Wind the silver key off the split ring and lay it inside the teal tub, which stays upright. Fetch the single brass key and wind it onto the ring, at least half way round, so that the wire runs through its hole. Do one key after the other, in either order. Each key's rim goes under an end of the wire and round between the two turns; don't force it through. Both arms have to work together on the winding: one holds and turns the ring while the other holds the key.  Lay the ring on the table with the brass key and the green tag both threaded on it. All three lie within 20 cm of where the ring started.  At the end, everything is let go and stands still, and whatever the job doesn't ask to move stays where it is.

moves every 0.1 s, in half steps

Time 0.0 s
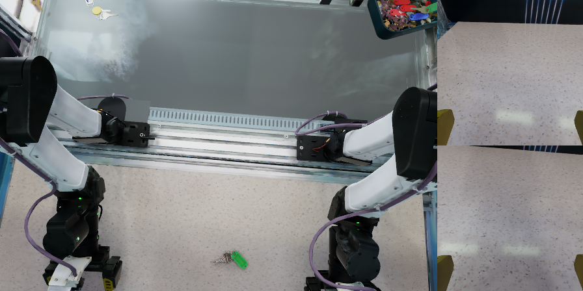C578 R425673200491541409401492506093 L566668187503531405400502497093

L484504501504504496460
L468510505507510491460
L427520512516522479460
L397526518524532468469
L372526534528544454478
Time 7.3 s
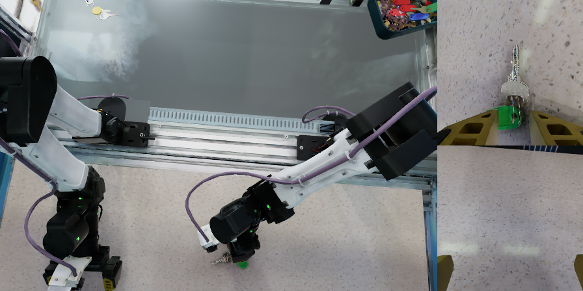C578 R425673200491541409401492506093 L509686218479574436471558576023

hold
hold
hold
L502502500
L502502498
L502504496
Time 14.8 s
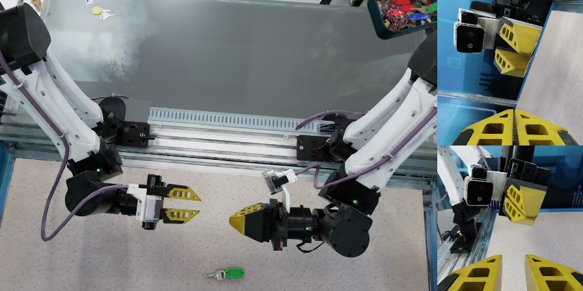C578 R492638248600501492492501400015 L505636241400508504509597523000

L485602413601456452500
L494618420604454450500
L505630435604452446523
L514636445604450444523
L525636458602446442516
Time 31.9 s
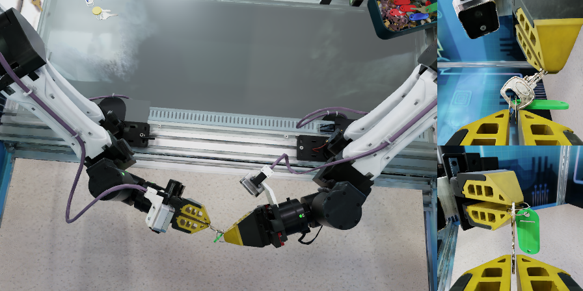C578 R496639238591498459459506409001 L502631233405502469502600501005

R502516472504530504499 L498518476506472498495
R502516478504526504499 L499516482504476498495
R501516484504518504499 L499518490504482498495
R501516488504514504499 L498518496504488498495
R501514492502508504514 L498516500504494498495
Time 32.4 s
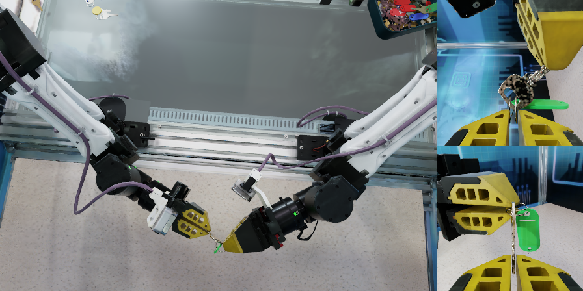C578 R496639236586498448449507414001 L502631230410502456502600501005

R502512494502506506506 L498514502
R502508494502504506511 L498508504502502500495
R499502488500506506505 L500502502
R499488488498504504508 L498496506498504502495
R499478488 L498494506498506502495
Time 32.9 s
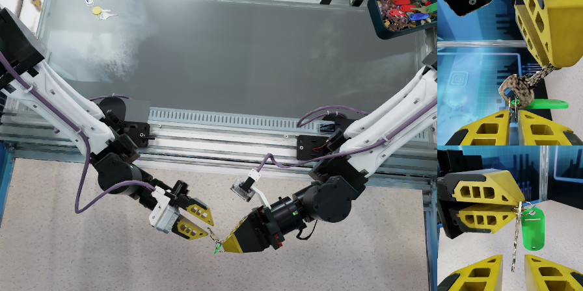C578 R497640236586500449449506414015 L502632229411504455503600502005

R501470488498502502500 L497492508498508502495
R503472486 L497492508498508502495
R503476486 L495490512498508504495
R503482490 L493488513496508504495
R503478490 L493488515496510504495
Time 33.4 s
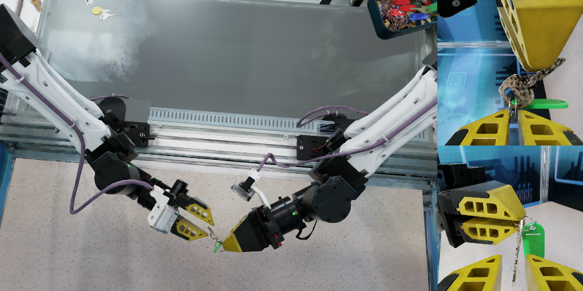C578 R497637237586501449449506414015 L502633230410505456504600503005

R503474490498502502500 L493488515496510504495
R505476488 L491488515496510504495
R505480490 L489488517496508504495
R503486490 L491488515496508504495
R503486490 L493488513496508504495
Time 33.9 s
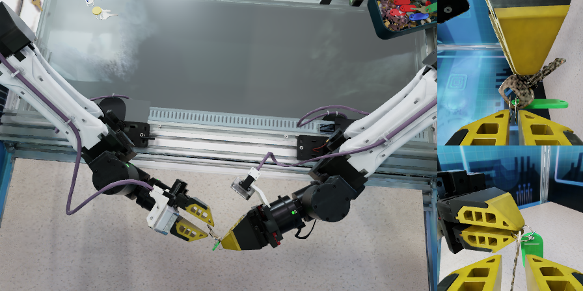C578 R497635237586501449449506414015 L502633231410505457504600503005

R503486490 L495488510496506504495
R503484490 L495488510496506504495
R503482490 L495488510496506504495
R503486490 L495488510496506504495
R501494492 L495488508496506504495
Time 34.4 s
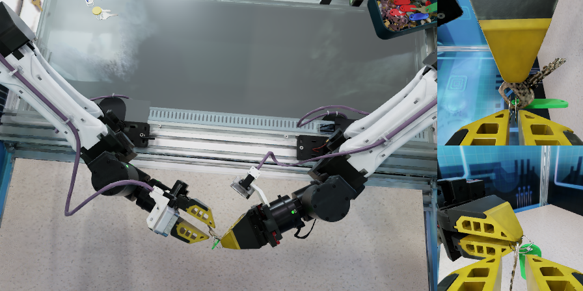C578 R498633236586500449449505414015 L501633231409505459504600503005

R500502494 L496488506496504504495
R500504496 L498488502
R500504496 L500490502
R500504496 L500492500
R500502496 L500496500
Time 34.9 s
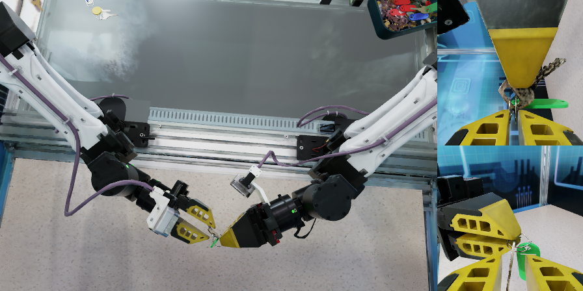C578 R498633236586501449449505414015 L501631232408502460502600501005

hold
hold
R500504498
hold
hold
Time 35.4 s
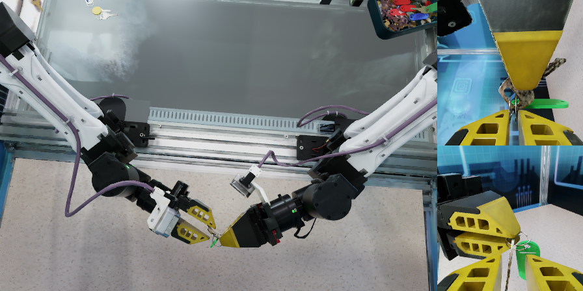C578 R498633236586501449449505414015 L501631232408502460502600501005

hold
hold
R498500500500502500484
R498500500500500500484
R498500500500500500495
hold
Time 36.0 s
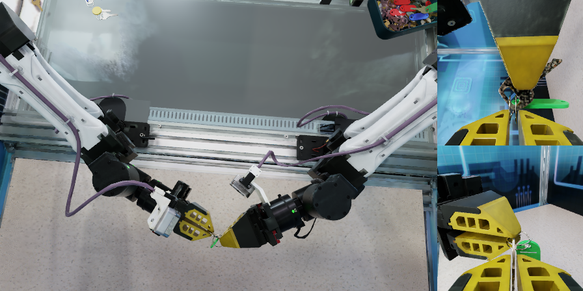C578 R498633236586501449449505414001 L501631232408502460502600501005

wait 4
R500500502
R500500504500496500499 L500502502502504500495
R501500508500492500499 L500502506502508500495
R501498512498488500499 L501502512502514500495
R501498518498480500499 L500502522502522500495
R500498522498476498499 L498500528500528500495
R500496526498472498499 L499500532500532500495
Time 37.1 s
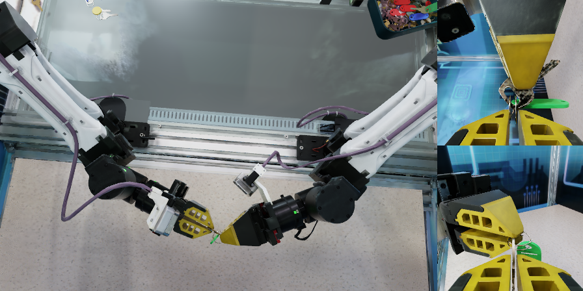C578 R498633238590501456456505410001 L501631234406502467502600501005

R500496530498470498499 L501498536500532500495
R501496532498470498499 L501498540500534500495
R501494536498470498499 L501498542500534500495
R501494538498470498499 L501496544500534500495
R501492540496470498499 L502496546500534500495
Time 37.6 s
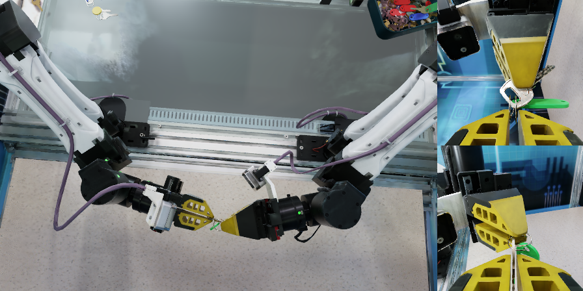C578 R498633243596501472472505404001 L501631239401502483501600500005

R499492540496470498499 L502496550500536500495
R499492542496468498499 L502494552500536500495
R499492544496468498499 L502494556500538500495
R500490546496468498499 L502494556500538500495
R500490548496468496499 L505494560500540500495
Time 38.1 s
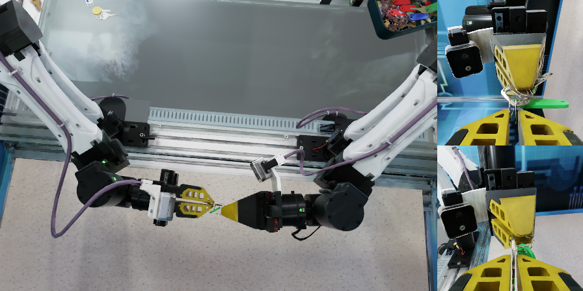C578 R498633249599500489489505401001 L501630246400501500501600500005

R500490548496470496499 L505494560500538500495
R500490548494470496499 L505494560500536500495
R500488548494470496499 L505494560500536500495
R500488552494468496499 L507494562500538500495
R500488556494466496499 L507494568500540500495
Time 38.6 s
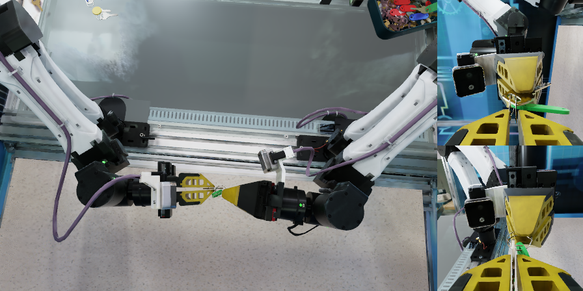C578 R499633257600500505505505400001 L501630254401501517501600499005

R500488556494468496499 L507494566500538500495
R500488556494468496499 L507494568500538500495
R500488556494468496499 L508494570500538500495
R500488556494468496499 L508494572500540500495
R501490558494468496499 L508496574500540500495
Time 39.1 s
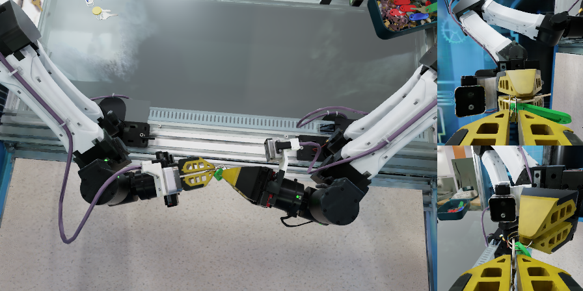C578 R499632266597500523523505403001 L502630264406501535500600499005

R503490558494470496499 L510496571500538498495
R501490542494480496499 L508498552500528498495
R501490536496482496499 L508498548500526498495
R501490532496484496499 L508498546502524498495
R501492534496484496499 L508500546502524498495
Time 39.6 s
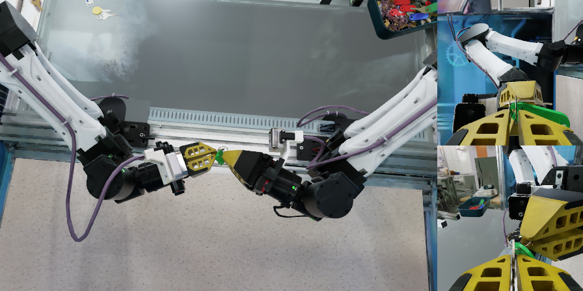C578 R500632274593500536536504407001 L502629272413500548499600498005

R500492526496486496499 L507500538502520498495
R500492524498488498499 L506500528502514498495
R500494522498490498499 L506502526502514496495
R500494522498490498499 L506502528502514496495
R500494520498490498499 L506502524502512496495
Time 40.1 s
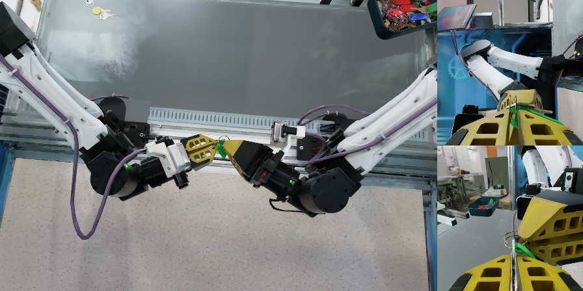C578 R500632277591499542542503409001 L502629277416500555499600498005

R499494516498492498499 L506502522504512496495
R501494516498492498499 L506502520504510496495
R501496512498494498514 L505502518502510496495
R501496508498496498507 L505502514502508496495
R500496504 L505502510504506496495
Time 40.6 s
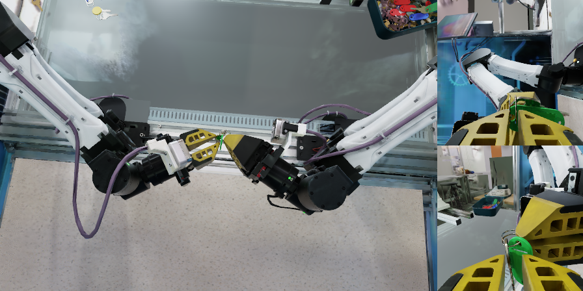C578 R500632279590499544544503410010 L503629279419500558499600498005

R500494506 L502502504
R498494506
R498496504
R500496504
R500496504
R500496504
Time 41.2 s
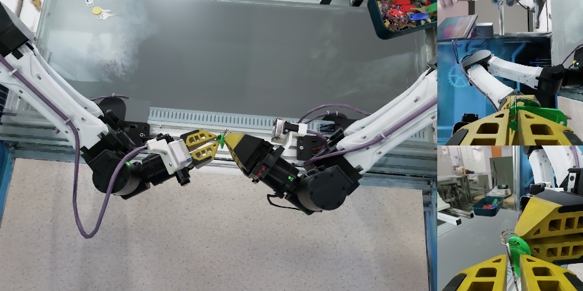C578 R500632279590499544544503410007 L503629280420501559499600498005

R500496504
R500496504
R500496502
hold
hold
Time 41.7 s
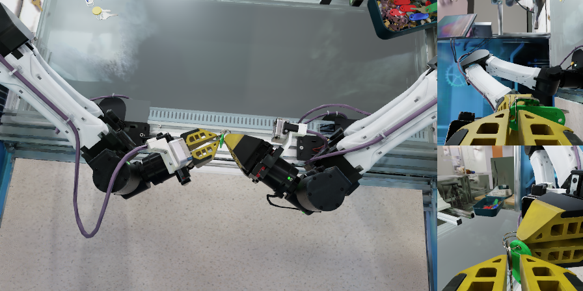C578 R500631280589499545545502411007 L503630280420501559501600499005

hold
hold
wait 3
R500500500500500500493
R500500500500500500493
hold
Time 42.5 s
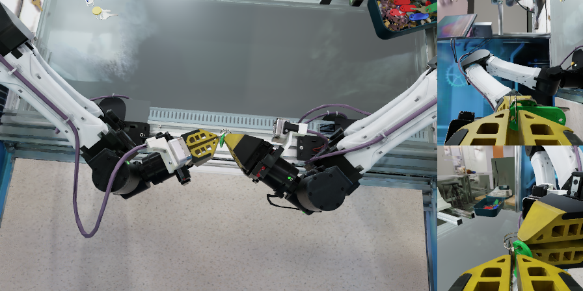C578 R500631280589499545545501411002 L503629280420501559501600499005

hold
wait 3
R500502496 L500498496498498500495
R500502494500502500499 L499498492498496500495
R499502482502508500499 L499498482498492502495
R496502472502512502499 L500500472498486502495
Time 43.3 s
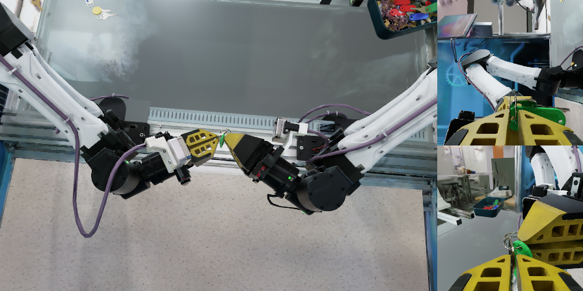C578 R500631279589499545545500411002 L503629280419501559501600500005

R495504460502518502499 L499500458498480502495
R494504448504524502499 L500500444498474502495
R493504442504528502499 L497500438498470502495
R493504440504530502499 L497500436498468502495
R495504440504530502499 L497500436498468502495
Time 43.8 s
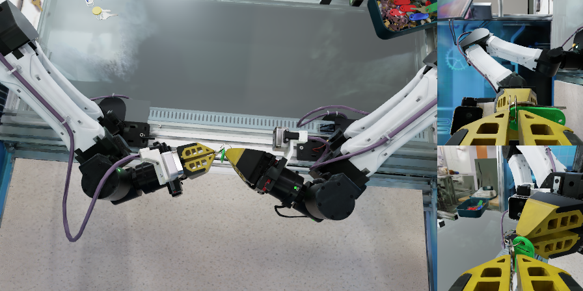C578 R499630272594499535535500406002 L503629272414501550501600500005

R495504442504530502499 L497500436498468502495
R495504442504530502499 L495498438498466502495
R497504442504532502499 L495498438498466502495
R497504442504532502499 L495498436498466502495
R497504442504532502499 L497500434498464502495
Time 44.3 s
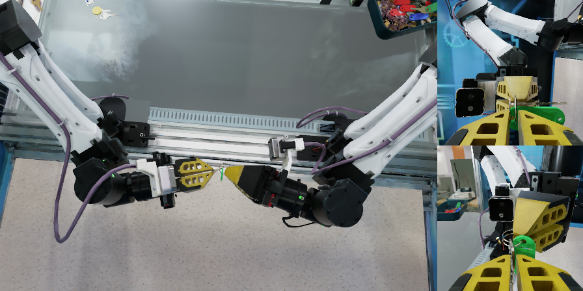C578 R498630263598498518518500402001 L503629262406501534501600500005

R495504442504532502499 L497500434498464502495
R495504442504534502499 L497500434498464502495
R496506444504534502499 L499500436498464502495
R496506444504534502499 L499500436498462502495
R494506444504534500499 L499502436498462502495
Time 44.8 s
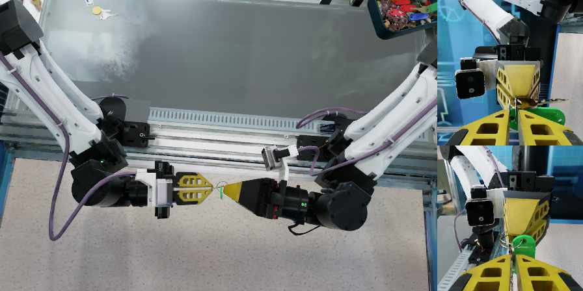C578 R498630255600498502502500400001 L502628254402501518501600500005

R494506444504534500499 L499502436500462502495
R494506446506534500499 L501504436500462502495
R494506446506534500499 L501504438500462500495
R494508446506534500499 L501506440502462500495
R494508446506536502499 L501508440502462500495
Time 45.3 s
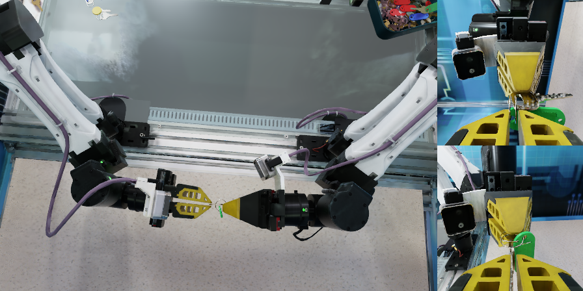C578 R497630248599498486486501401001 L502628246400500500500600500005

R494508448506536502499 L501508442502462500495
R496510452506534502499 L502508444502462500495
R497510458506532502499 L502510446502462500495
R499510462506530502499 L502510448502462500495
R499512466506530502499 L502510450502462500495
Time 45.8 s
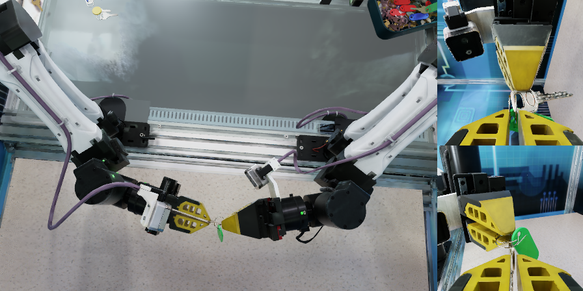C578 R497630241595498469469502405001 L501628239401500484500600500005

R499512468506530502499 L502512452502462500495
R500512472506528502499 L503512456502462498495
R500512474506528502499 L505512457502464498495
R500512478504526502499 L505514461502464498495
R500512480504526502499 L505512465502466498495
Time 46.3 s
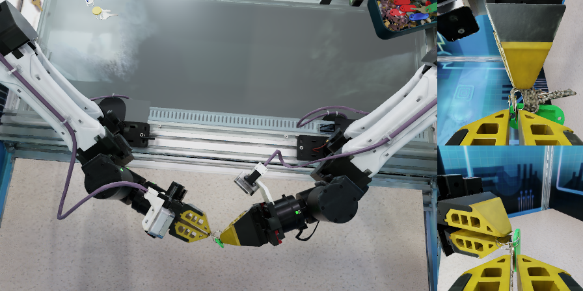C578 R497631235587498450450503413001 L501629233406501465500600501005

R501512484504526502499 L505512467500466498495
R501512486504526502499 L506512471500466498495
R501512490504526502499 L506512475500466498495
R502512494504526502499 L506512477500466498495
R504512498502526502499 L507512481500464498495
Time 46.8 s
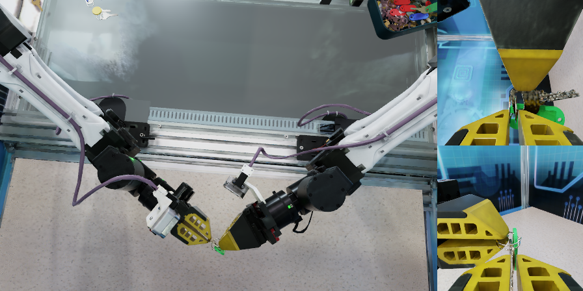C578 R497631233577499436436504423001 L501629230414501449500600502005

R504512502502524502499 L509512485500464498495
R502512506502520502499 L509512487500468498495
R505512508502516502499 L509512491500472498495
R503512508502512502499 L509512491500478498495
R503512508502508502499 L509512491500482498495
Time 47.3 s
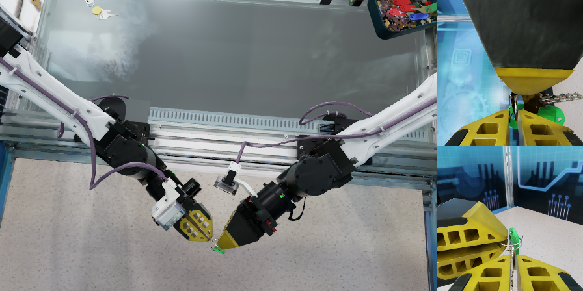C578 R497631233568499427427504432001 L501629230422501437500600502005

R502510506 L507512491500488498495
R502510504 L507512491500490498495
R502510504 L507512489500492498495
R502510504 L507512489500492498495
R502510504 L505512492500494498495
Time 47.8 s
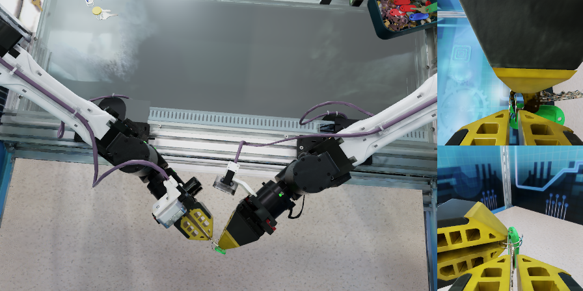C578 R497631233566500425425504434001 L501629230424502435501600502005

R502510504 L504510494
R504508504 L504508496
R504506504 L502506498
R504506504 L502504500
R502504504
